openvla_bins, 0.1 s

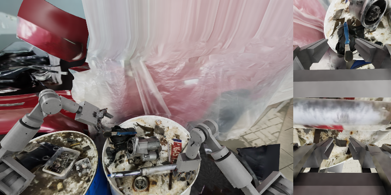R 190 423 737, -1 80 60, 99 -8 11, 38. L -207 148 798, 51 44 74, 0 86 -51, 64. Base. Camera 786, -1 -82 -58

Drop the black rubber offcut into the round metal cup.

128 128 128 128 128 128 129 128 128 128 128 128 128 222 128 128 128
